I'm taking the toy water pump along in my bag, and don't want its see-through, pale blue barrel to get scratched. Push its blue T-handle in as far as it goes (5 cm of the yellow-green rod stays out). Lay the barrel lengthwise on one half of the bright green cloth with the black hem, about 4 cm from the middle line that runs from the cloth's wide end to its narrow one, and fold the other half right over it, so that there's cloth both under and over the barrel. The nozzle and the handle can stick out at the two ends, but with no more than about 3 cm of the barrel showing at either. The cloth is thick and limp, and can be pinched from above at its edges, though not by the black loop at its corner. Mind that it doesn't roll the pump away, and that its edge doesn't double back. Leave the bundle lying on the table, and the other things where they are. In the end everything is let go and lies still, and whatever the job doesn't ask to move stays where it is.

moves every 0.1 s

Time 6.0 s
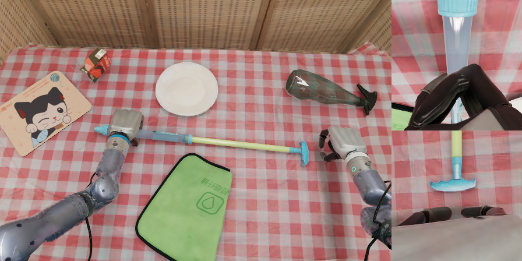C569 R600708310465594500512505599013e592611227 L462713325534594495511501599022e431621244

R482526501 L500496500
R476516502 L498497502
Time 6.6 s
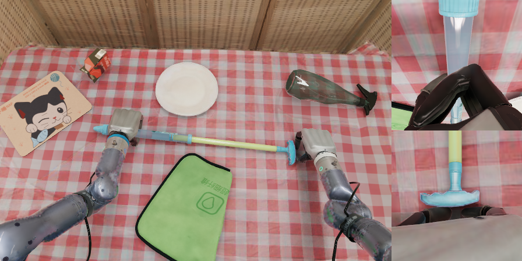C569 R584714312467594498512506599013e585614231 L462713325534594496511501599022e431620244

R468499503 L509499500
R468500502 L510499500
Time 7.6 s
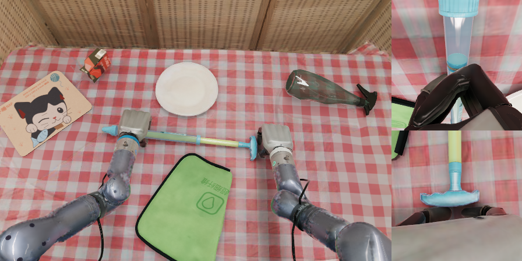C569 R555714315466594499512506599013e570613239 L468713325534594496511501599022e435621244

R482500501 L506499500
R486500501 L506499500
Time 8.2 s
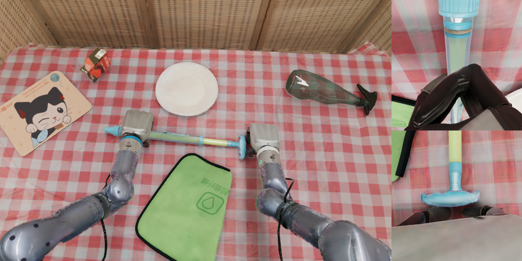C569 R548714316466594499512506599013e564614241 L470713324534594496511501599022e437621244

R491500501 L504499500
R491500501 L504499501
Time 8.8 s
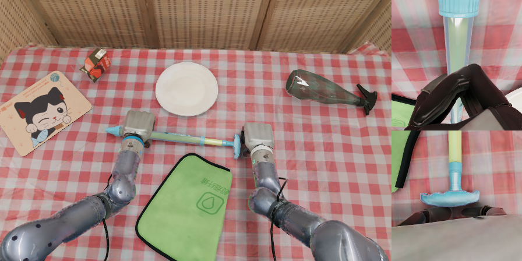C569 R544714316466594499512506599013e562614241 L471713324534594496511501599022e437621244

L503499501
L503499500
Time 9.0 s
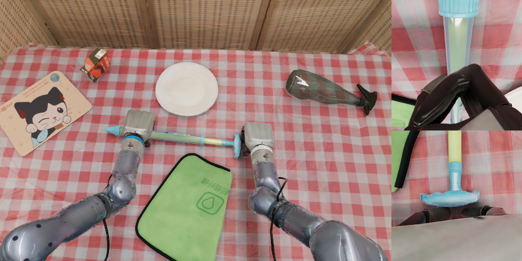C569 R544714317466594499512506599013e561614241 L471713325534594496511500599022e438621244

L502499500
hold
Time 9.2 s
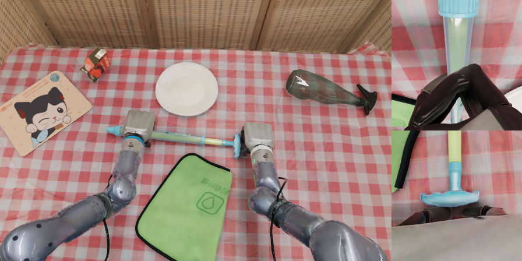C569 R544714317466594499512506599013e561615241 L472712324534594496511500599022e438621244

hold
hold
R497500500
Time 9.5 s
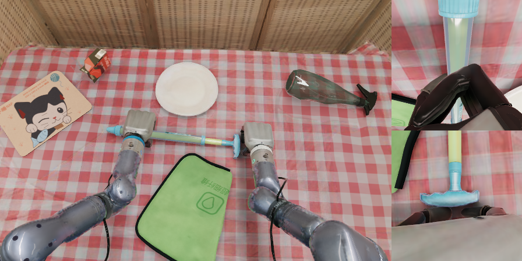C569 R544714317465594499512506599013e561614241 L472712324534594496511500599022e438621244

R494500500
R495500500
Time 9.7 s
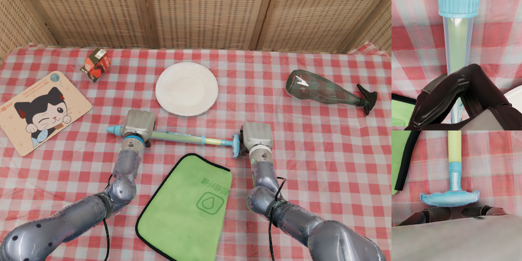C569 R543714317466594499513506599013e561615241 L472712325534594496511500599022e438621244

R493500500
R491500500
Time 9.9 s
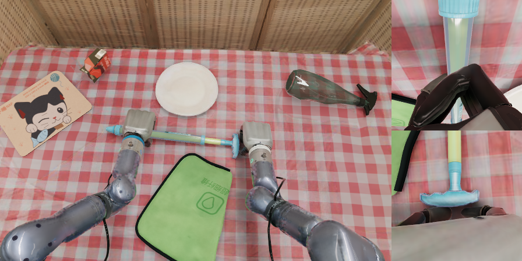C569 R543714317466594499513505599013e560615241 L471712325534594496511500599022e438621244

R500500500
R500500500500500500500 L502501498
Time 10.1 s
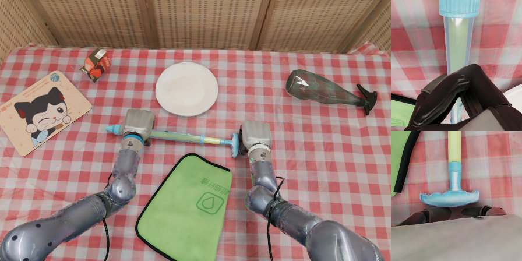C569 R543714317466594499513505599013e560615241 L471712325534594496511500599022e438621244

L502502498
L501501499
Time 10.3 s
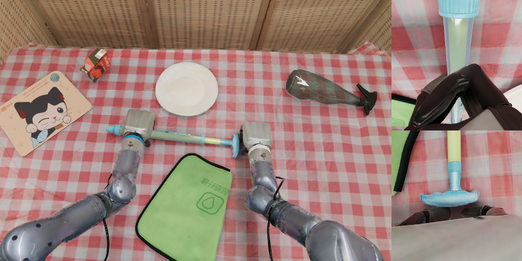C569 R543714317466594499513505599013e560615241 L471712325534594496511500599022e438621244

L501501499
L501501498
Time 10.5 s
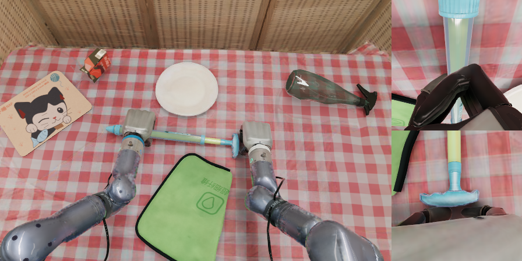C569 R543714317466594500513505599013e560614241 L471712325534594496511500599022e438621244

R502485500 L501501498
R505471499 L501501499
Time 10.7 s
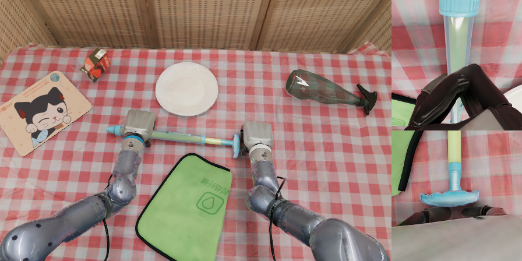C569 R543711317466594499513506599013e562611242 L472712324534594496511500599022e438621244

R504476501
R503476501500500500509 L499497501
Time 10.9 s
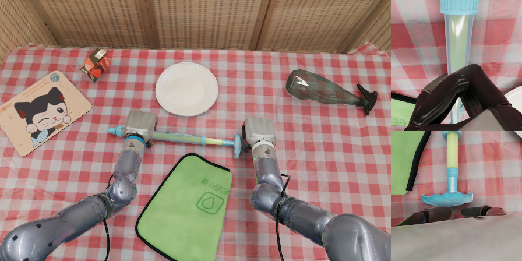C569 R543706317466594499512506599013e564606243 L473713324535594495512501599021e437621244

R502471498500500500509 L497493502
R489473499502496499512 L497490493
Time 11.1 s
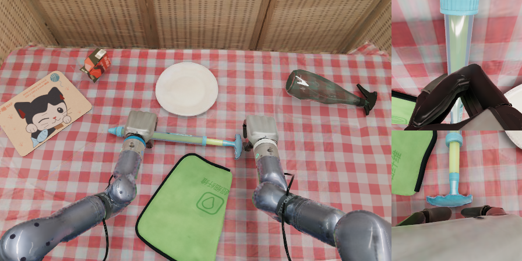C569 R542700316466594499511505599016e565601244 L473711323535594495512501599021e436619245

R475485495502492499511 L496489484
R474495493500492500507 L496493483
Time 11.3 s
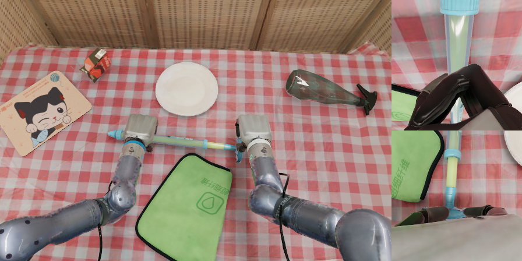C569 R536698315466594497505505600021e564599245 L473709319535594495512501599021e434617246

R475496495501493500510 L494494486500495501490
R472497495501492499510 L495495486500491501490
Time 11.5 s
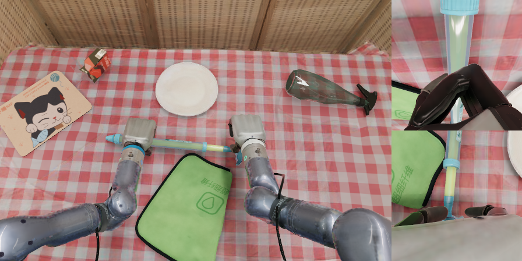C569 R531697315467594496500504600026e562599245 L472709316534594496508501600021e433617246

R472498494501492499506 L497496488501492500490
R473499494501493499510 L499498487501490500490
